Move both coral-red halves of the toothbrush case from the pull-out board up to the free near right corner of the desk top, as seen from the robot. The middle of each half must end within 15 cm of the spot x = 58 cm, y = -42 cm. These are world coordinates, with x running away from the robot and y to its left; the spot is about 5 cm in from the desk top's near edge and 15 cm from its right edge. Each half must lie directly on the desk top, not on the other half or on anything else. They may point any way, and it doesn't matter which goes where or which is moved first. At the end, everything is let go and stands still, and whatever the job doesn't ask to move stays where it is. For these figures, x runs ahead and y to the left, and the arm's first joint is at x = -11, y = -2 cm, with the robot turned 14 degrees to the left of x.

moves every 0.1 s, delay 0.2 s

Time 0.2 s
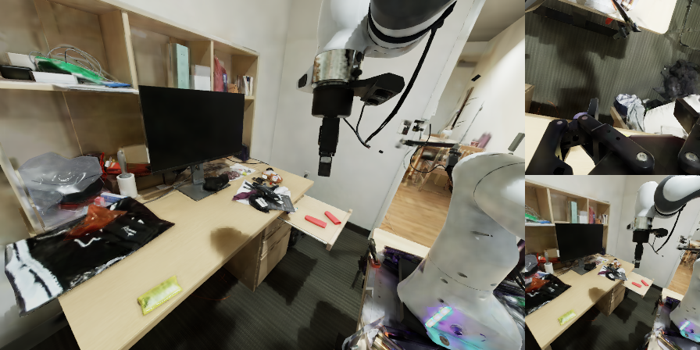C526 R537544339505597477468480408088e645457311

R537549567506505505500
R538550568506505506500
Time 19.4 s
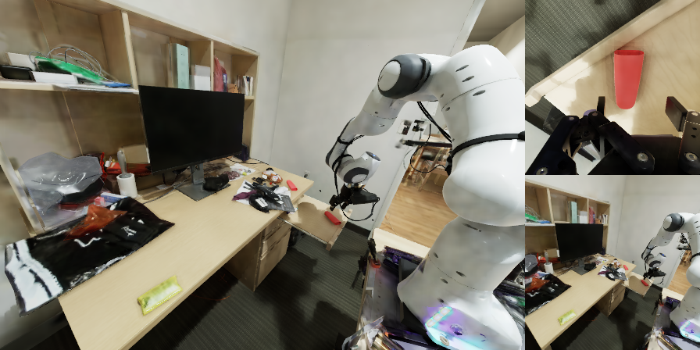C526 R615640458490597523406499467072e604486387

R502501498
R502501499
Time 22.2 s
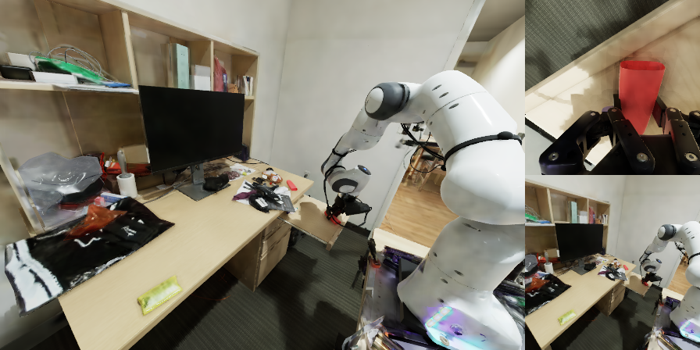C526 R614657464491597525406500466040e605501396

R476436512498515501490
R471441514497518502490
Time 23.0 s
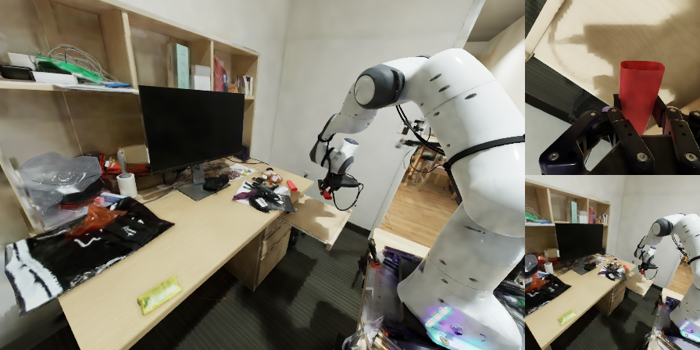C526 R602629483498596527400500495040e586491384

R463507581498530497490
R467515581498528496490
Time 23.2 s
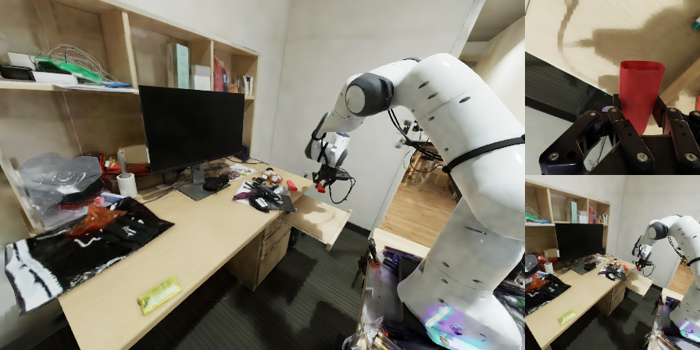C526 R595625492500596527400497509040e580496384

R469517578498526496490
R479516557498518496490
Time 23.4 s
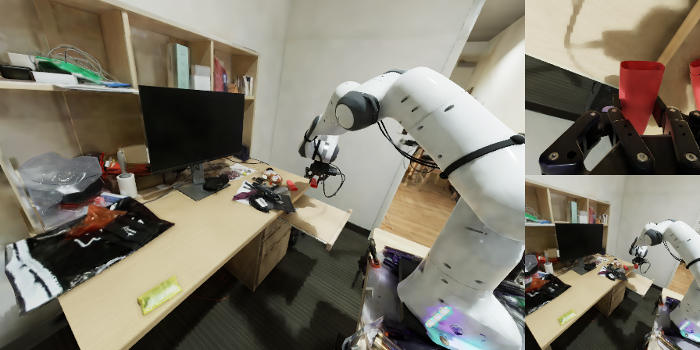C526 R589625504503597526403496523040e577505386

R485518544498511496490
R489517534498506496490
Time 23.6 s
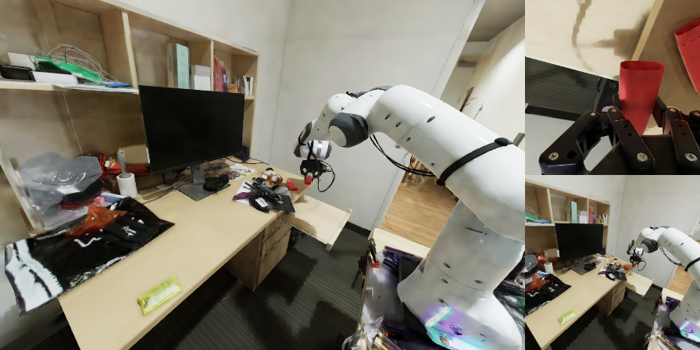C526 R584627514506597525406497535040e576516389

R494511523498504496490
R497505515499503497490
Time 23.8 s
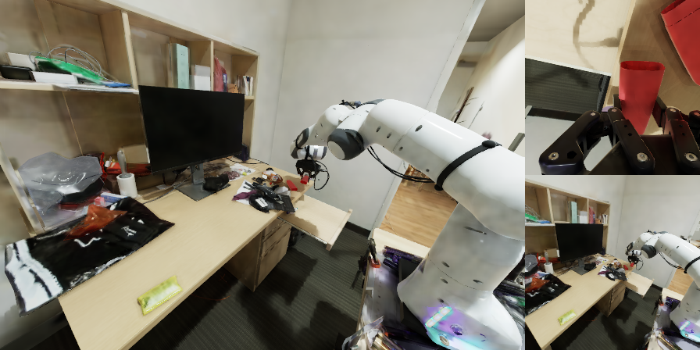C526 R582630520507597524408497539040e579525393

R499500507499503497490
R500497502498503497490
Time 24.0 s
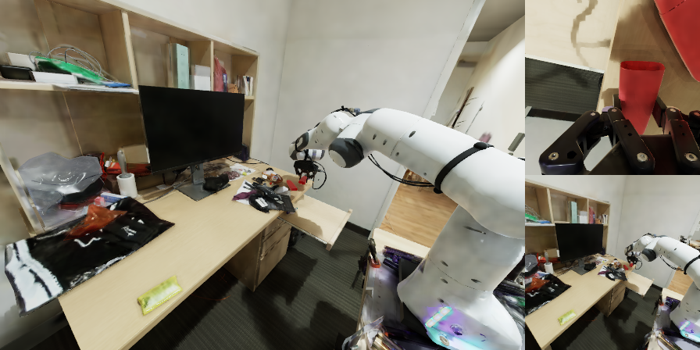C526 R581633523508597524408498539040e582531395

R500494500498503497490
R501494499498503497490
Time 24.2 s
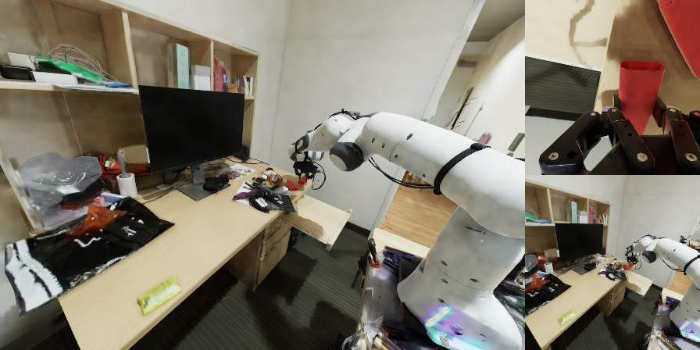C526 R581634524508597525408497539040e583533395

R501495499498502497490
R502497498
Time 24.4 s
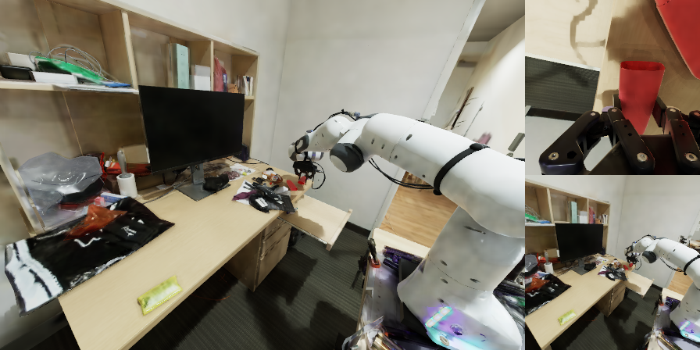C526 R580633525509597524408498540040e583534395

R502500498
R502501499
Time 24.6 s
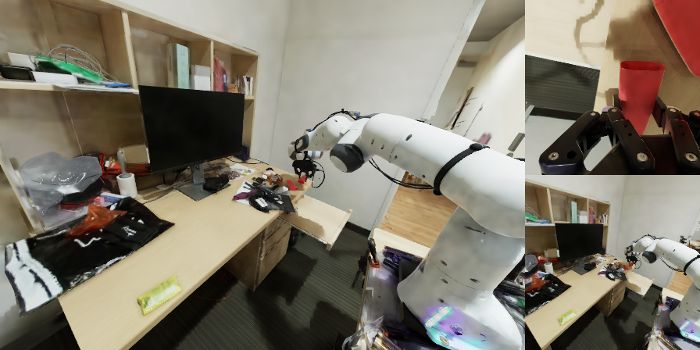C526 R580632525510597523409500541040e583534396

R501502499
hold
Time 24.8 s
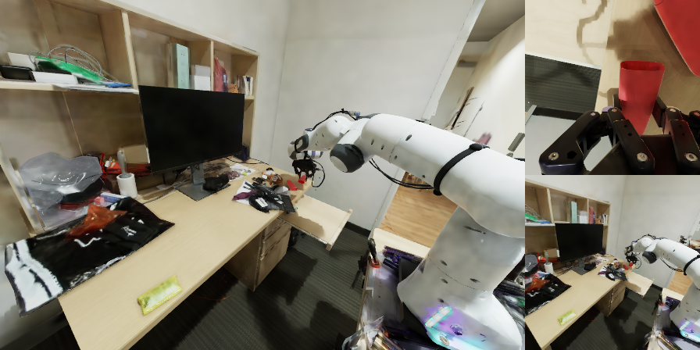C526 R581632524511597523409501541040e583534396

hold
hold
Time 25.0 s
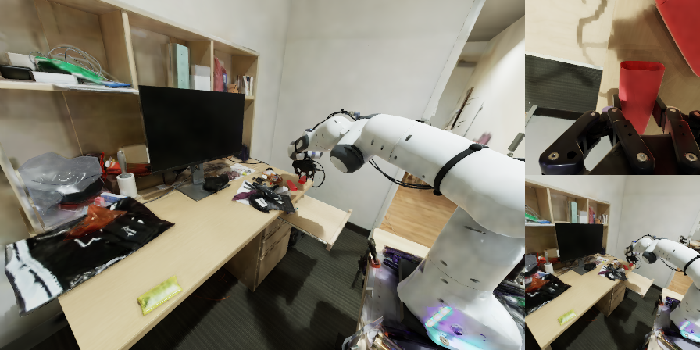C526 R581632524511597522409501542040e584534396

hold
R499507501
